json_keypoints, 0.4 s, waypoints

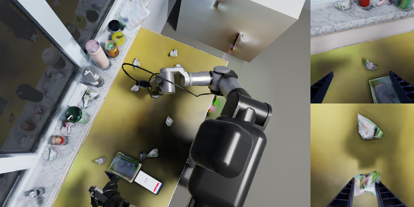R 406 -235 62, 34 9 -94, 27 -96 1, 37. L 435 318 223, 77 -21 -61, -26 -97 1, 103. Camera 253 53 1429, 7 -16 -98, -91 -41 0
{"right": {"points": [365.5, -246.3, 174.8, 398.0, -208.3, 62.1, 413.5, -262.6, 62.5]}, "left": {"points": [342.7, 343.3, 295.7, 418.7, 258.3, 223.5, 450.5, 377.6, 222.2]}}

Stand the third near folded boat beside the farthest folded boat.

{"right": {"points": [449.3, -163.8, 169.6, 482.5, -125.6, 57.3, 498.2, -178.5, 57.5]}}
